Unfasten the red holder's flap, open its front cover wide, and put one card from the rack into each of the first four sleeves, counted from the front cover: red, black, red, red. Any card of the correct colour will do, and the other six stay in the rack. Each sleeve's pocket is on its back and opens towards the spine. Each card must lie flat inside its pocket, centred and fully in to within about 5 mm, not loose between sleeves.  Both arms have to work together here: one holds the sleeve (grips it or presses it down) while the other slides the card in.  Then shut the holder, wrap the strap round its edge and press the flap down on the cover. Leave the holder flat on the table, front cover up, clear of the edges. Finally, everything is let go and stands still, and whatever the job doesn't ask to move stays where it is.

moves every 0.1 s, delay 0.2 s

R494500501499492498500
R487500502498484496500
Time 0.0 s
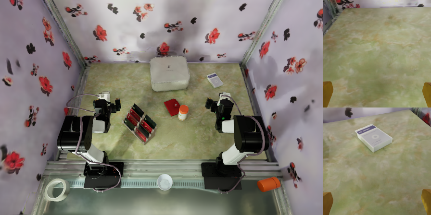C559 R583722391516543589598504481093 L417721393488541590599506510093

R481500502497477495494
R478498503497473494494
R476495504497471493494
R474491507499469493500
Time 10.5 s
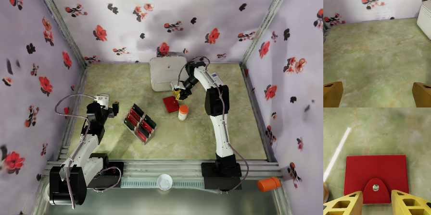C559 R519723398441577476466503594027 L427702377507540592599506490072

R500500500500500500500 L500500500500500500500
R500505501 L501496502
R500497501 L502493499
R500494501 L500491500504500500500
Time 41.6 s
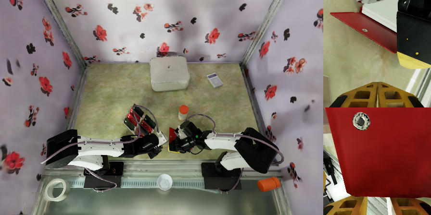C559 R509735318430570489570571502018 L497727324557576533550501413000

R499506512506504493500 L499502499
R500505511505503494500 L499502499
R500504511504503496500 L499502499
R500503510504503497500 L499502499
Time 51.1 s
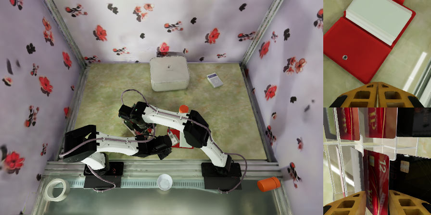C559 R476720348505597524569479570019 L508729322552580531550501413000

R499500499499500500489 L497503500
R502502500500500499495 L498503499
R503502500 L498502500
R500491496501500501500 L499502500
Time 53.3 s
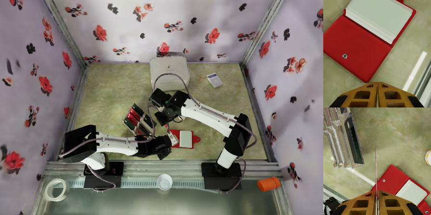C559 R502698347480596519584507554000 L508729322552580531550501413000

R524488493494509522500
R524490491495509522500
R524491489495509523500
R522492489495509522500
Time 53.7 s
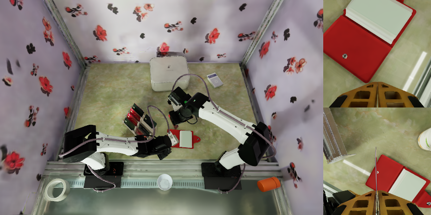C559 R515700346470594516588521542000 L508729322552580531550501413000

R522492488495509522500
R521493488496509523500
R521494487496508521500
R522494487497507521500
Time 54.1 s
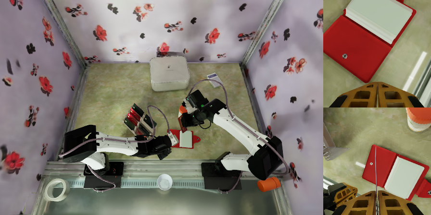C559 R527703343459590513589536527000 L508729322552580531550501413000

R522494487497505521500
R522496486497504520500
R523497483497504520500
R523499479496503520500
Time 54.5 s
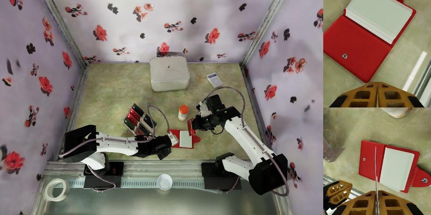C559 R539707341449585515586550510000 L508729322552580531550501413000

R522499478496502519500
R519504478497500518500 L509503508500504501500
R517508480499498517500 L518506515500508501500
R514510482499497515500 L524506519500510500500
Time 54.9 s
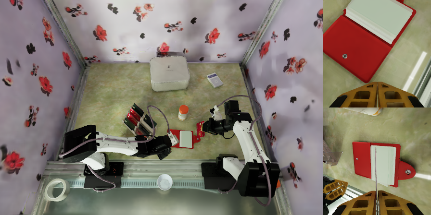C559 R552711338439577518578562495000 L508730322552580530549501413000

R500507488503496512500 L532502524500513498500
R486504494507494508500 L539499525501516496500
R481500498508495507500 L534497521501514496500
R483498505509497505500 L531499518501514496500
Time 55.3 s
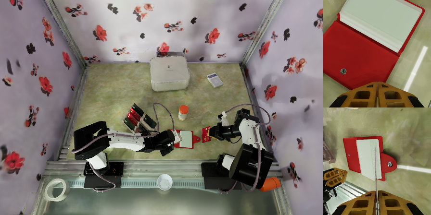C559 R557719333433573514573568490000 L514734329551582524541501409000

R486496509509500505500 L527499515500513497500
R486496509508501505500 L527499516500512497500
R487496508506502506500 L523499515500511497500
R489493508506502506500 L516498508500508498500
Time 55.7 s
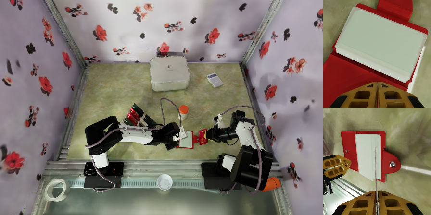C559 R555722333433573514573568496000 L521736334554582519531501405000

R488494508506502506500 L510500504500505498500
R487495507506501506500 L506502501500503498500
R486496506505501506500 L505503502
R488494507505501506500 L504504502
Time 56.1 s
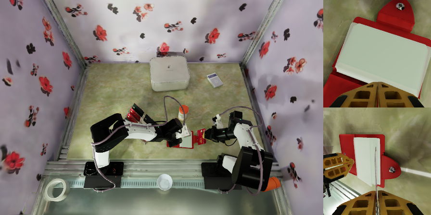C559 R553724334433573516573568496000 L525737336556581515525501403000

R489492504504501506500 L502507501
R489491501502501506500 L500509501
R489491497500501507500 L499512500
R489490497501501506500 L497512500
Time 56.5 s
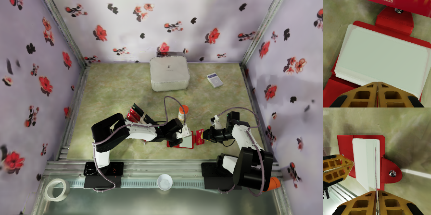C559 R552726334433573516573568496000 L526737336558580515524501403000

R491489499502501506500 L496512499
R491489500503500506500 L496511499
R492489501503500506500 L495511499
R492489501503500506500 L495511499
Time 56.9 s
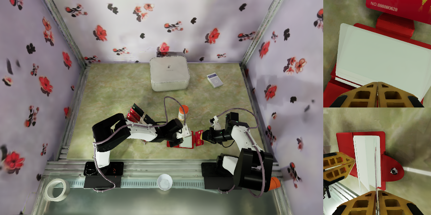C559 R551727333433573515573568494000 L526737336559579516524501403000

R492489501503500506500 L495511499
R493490501502500505500 L496510499498501503500
R495493500501500504500 L496509498499500503500
R497496500 L495509498499500503500
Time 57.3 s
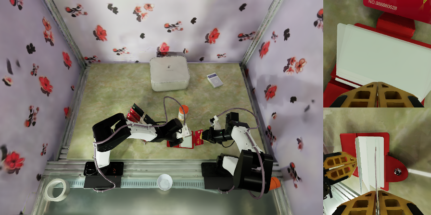C559 R550725333431570517571570496000 L527738337560579515524501403000

R498498500 L495509498499500503500
L496509498499500503500
L496509498499500503500
L495509498499500503500
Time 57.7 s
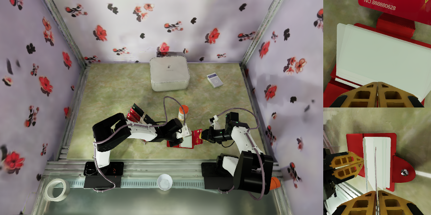C559 R549724333429569517569572496000 L527738337560579515524501403000

L495509498499500503500
L495509498499500503500
L495509498499500503500
L495509498499500503500
R497500500 L495509498499500503500
R493500500 L495509498499500503500
R491500501 L495509498499500503500
R494501502 L495509498499500503500
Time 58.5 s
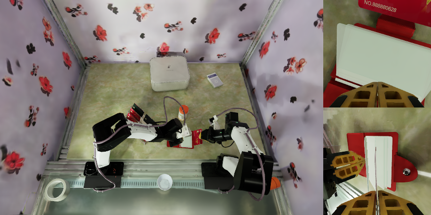C559 R548724333429569516569572496000 L527738337560579515523501403000

R496505504500503499500 L495509498499500503500
R497507505501503499500 L495509498499500503500
R496509505501503499500 L495509498499500503500
R498508506502502498500 L495509498499500503500
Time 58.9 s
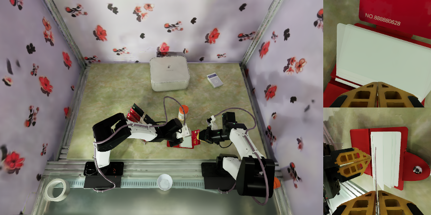C559 R545723332428568514568573495000 L527738337560578515523501403000

R500506507502502498500 L495509498499500503500
R502504507503502498500 L495509498499500503500
R503504506503502497500 L495509498498500503500
R503504505502501497500 L495509498498500503500
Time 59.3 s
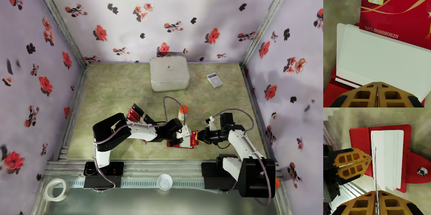C559 R543724332428568515568573494000 L527738337560578515523501403000

R503504504502501497500 L495509498498500503500
R503504504 L495508498499500503500
R502503502 L495508498499500503500
R502502501 L495508498499499503500
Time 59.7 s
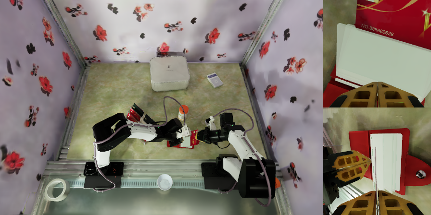C559 R544725333429568516569573494000 L527738337560578515523500403000

L495508498499499503500
L495508498499499503500
L495508498499499503500
L495508498499499503500
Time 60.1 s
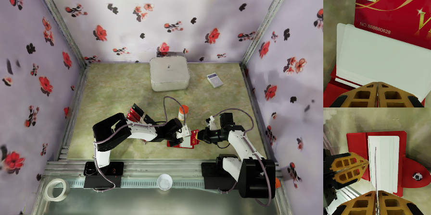C559 R544725333430569517570572495000 L527738337560578515523500403000

L495508498499499503500
R496498502 L495508498499499503500
R492496504 L495508498499499503500
R490496505 L495508498499499503500
R490497505 L495508498499499503500
R493497506 L496505499499499502500
R493496506 L498502499500499500500
R490492507 L492491500
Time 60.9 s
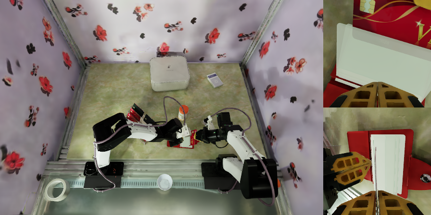C559 R541726333430570515570571494000 L527738337560578515523500403000

R487488509 L486480500
R480486509502500502500 L475480497500492502500
R476484511503501502500 L468475494500485501500
R472489513504502505500 L466471495501479499500
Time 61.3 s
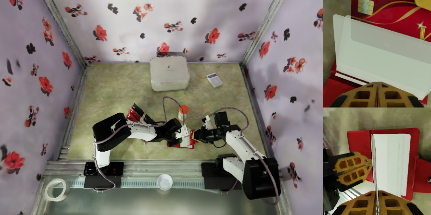C559 R538726333431571513571571493000 L523739336558580514524500403000

R471493515505504508500 L466472498501474498500
R471500515505505508500 L468473497502472497500
R472507512503504507500 L467474498502470498500
R472510514504504506500 L478476502503477497500
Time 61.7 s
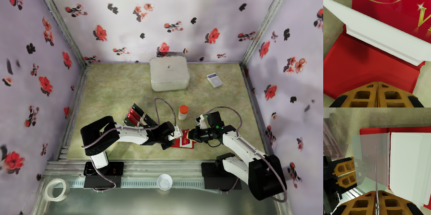C559 R530726333428568513568573495000 L511737333552582523541500409000

R473511516505504506500 L488477506503483496500
R491501516506504509500 L495480507503489496500
R507492516506505510500 L498481505503492496500
R517488512505504510500 L499480504503494496500
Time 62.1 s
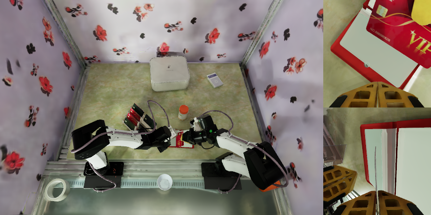C559 R523732333425565511565576494000 L506736333547583531554501416000

R510487506506500509500 L500480504503495496500
R507489499505496508500 L501482503503496496500
R507493495503495507500 L501487502502498497500
R509494496503496507500 L501493501
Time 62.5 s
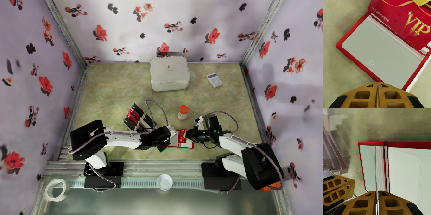C559 R529731337422560519559580491000 L505733334547581534557501418000

R507495495502495506500 L501497501
R506496493502495506500
R505496493501495505500 L502498500
R506497494500495505500 L502498501
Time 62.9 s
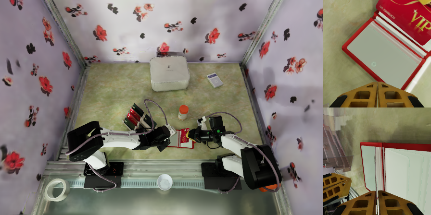C559 R532730338420556520556583493000 L505731334547581535558501419000

R505498493500495505500 L502498501
R502496494500496505500 L502498501
R498493496501496504500 L502498501
R497494497501496503500 L502498501
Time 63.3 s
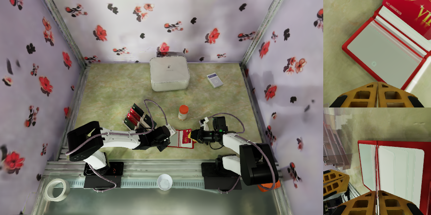C559 R535731337418554520554584493000 L505731334547581535558501419000

R498494498501497503500 L502498500
R498494498501497503500 L502498500
R498494500500498503500 L502498501
R498495501 L502498501
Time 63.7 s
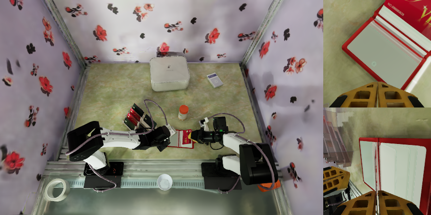C559 R535730336417553518553585495000 L505731334547581535558501419000

R499496502 L502498500
R500497503 L503498500
R500498503 L503498500
R500499502 L502498500
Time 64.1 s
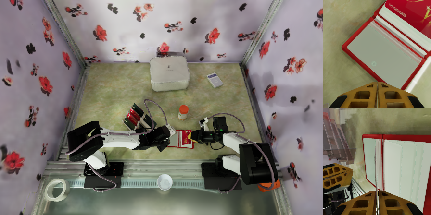C559 R534729335416551517551586495000 L505731334547581535558501419000

L502498500
L502499500
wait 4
R501506500500501498500 L505506510504496495500
R503510499 L509510519507493492500
R503511500 L508513520507492492500
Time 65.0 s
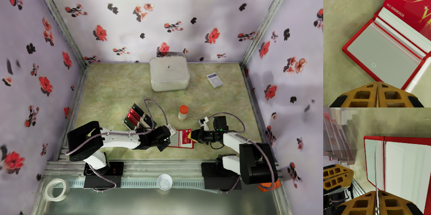C559 R534729336416551517551586496000 L506731334548580535558501419000

R504515500500501497500 L500526514505493497500
R505517499501501496500 L494531509502494501500
R505515499502501496500 L492527507501495502500
R505512499503501496500 L490526504500495502500
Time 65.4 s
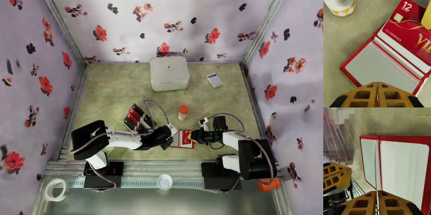C559 R534731336416552515551585493000 L511731337555573541560500420000

R504509499503501496500 L488526502500495502500
R504509498503501497500 L487527502500495503500
R504509498502501497500 L486525501500496504500
R504509498502501497500 L488521502500496504500
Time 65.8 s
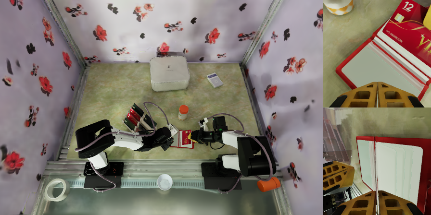C559 R535732336416552516552585493000 L512734338556572542560499420000

R504508498500502497500 L491518501500496504500
R504507498499502497500 L493519501499496505500
R504507498498502497500 L493519501499496505500
R503506498498502497500 L496517502499496504500
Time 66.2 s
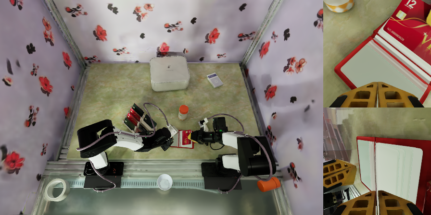C559 R535733336416551517552586496000 L511735338556571542561499421000

R503506498498501497500 L500514502500496504500
R503505498498501497500 L500513502500496503500
R503505498498501497500 L498513501500496503500
R503505498498501497500 L495514501499496504500
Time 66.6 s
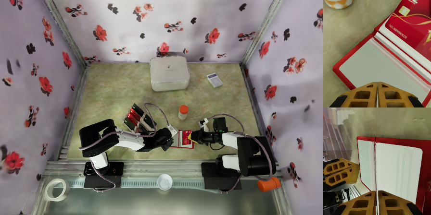C559 R535733336416551517552586497000 L513736338555572542561500421000

R502505499499501497500 L495514501499497504500
R503505499499501497500 L495514500499497504500
R502504499499501497500 L494515500499497504500
R502504499499501498500 L494513500500497504500
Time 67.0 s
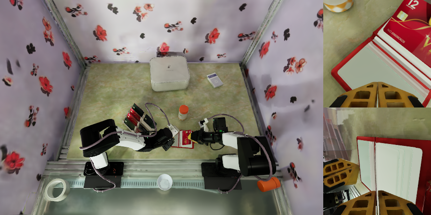C559 R535733336416551517552586497000 L513736338555572543562499421000

R502504499499501498500 L495508500
R502504499499501498500 L495507500
R502504499499501498500 L495507499
R502504499499501498500 L495507499
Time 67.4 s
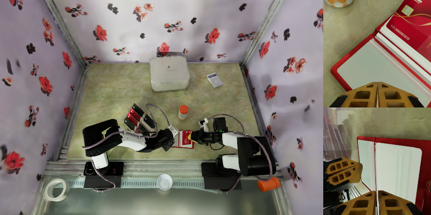C559 R535733336416551517552586497000 L513738339553572544563501423000

R502504499 L495506499
R502504499 L495506499
R502504499499501498500 L495505498
R502504499499501498500 L495505498
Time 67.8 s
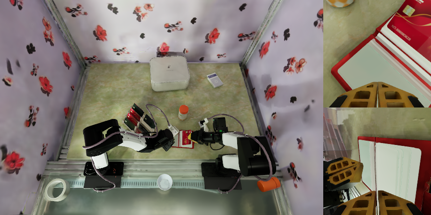C559 R535733336416551517551586497000 L512739339553572545564501423000

R502504499499501498500 L495505498
R502504499499501498500 L495505498
R502504499499501498500 L495505498
R502504499499501498500 L496505498
R502504499499501498500 L496504498
R502504499499501498500 L496504499
R502504499499501497500 L497503499
R502504499499501497500 L497503499
R502504499499501498500 L497503499
R502504499499501498500 L498502499
R502504499499501498500 L498502499
R502505499498501497500 L498502499
R502505499498501497500 L498502499
R502504499499501498500 L498502499
R502504499499501498500 L498502499
R502504499499501498500 L498502499
R502504499499501497500 L498502499
R502504499499501497500 L498501499
R502505499499501497500 L499501499
R502505499499501497500
R502505499499501497500
R499498499498501498500 L494498501501500499500
R495492499498501499500 L488496502502499497500
R490494499499503499500 L488498501502499497500
R486496499500503501500 L490500500
R483498499500503503500 L495501501
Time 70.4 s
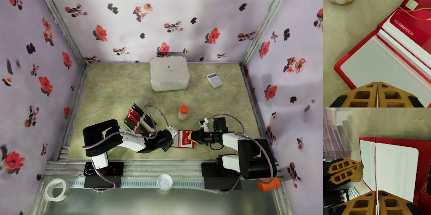C559 R535732336418554519554584495000 L510739338554571546564501423000

R484498500500502503500 L495502501
R488497500500501503500 L496502501
R490498500499501504500 L495503501
R490499499498500504500 L495505500
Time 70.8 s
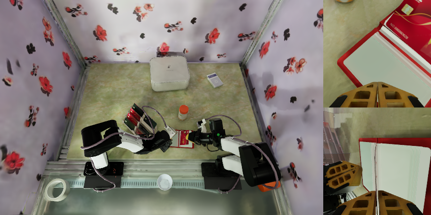C559 R531733336419555522555583496000 L510739338555570546564500423000

R491499498497499504500 L495505500
R491500499498499504500 L496505501
R492502498498499504500 L496505501
R493502497498499504500 L496505501
